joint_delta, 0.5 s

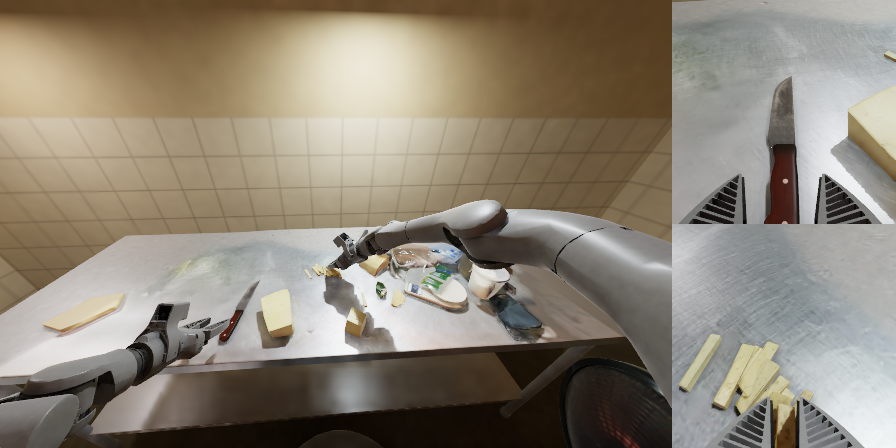R joints 34 -14 -129 -51 100 -12 14, 732 28 33, 44 50 -74, 75 -66 0, 17. L joints 89 15 -34 -145 -19 62 -22, 425 382 91, 75 -7 -66, -8 -100 0, 54. Base. Camera 47 24 658, 86 -3 -50, -3 -100 0

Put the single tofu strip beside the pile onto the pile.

R546441501354515509399501 L500500500500500500500501
